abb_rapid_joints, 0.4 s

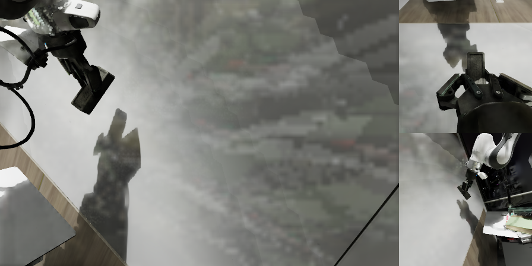R joints -6 -32 10 -165 -21 180 28, 487 57 377, 73 -2 -69, 3 100 0, 50. Camera 100 -428 509, 92 36 -19, 40 -80 44
MoveAbsJ [-5.8,-31.9,10.5,-165.2,-20.9,179.9,28.1], vmax, fine, tool0;
g_MoveTo 49.5;

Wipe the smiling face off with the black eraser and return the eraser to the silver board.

MoveAbsJ [6.1,-36.0,-0.8,-166.7,-18.4,163.8,22.5], vmax, fine, tool0;
g_MoveTo 8.2;
